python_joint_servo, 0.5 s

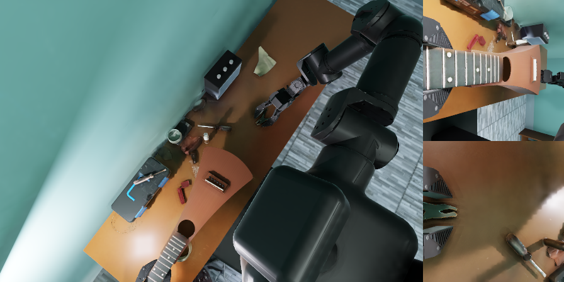R joints -7 -92 80 -97 -28 -26 14, 171 -372 17, 18 52 -83, 95 -32 0, 43. L joints 43 80 -4 -85 40 -46 -63, 202 318 158, -2 -87 -50, -100 2 0, 51. Camera 192 13 1041, 11 -18 -98, -85 -53 0
right.servo_j([-0.125, -1.599, 1.404, -1.687, -0.493, -0.448, 0.241])
right.gripper.move(0.043)
left.servo_j([0.753, 1.399, -0.069, -1.480, 0.706, -0.801, -1.102])
left.gripper.move(0.051)

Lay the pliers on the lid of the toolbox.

right.servo_j([-0.126, -1.611, 1.401, -1.701, -0.491, -0.437, 0.242])
right.gripper.move(0.000)
left.gripper.move(0.010)
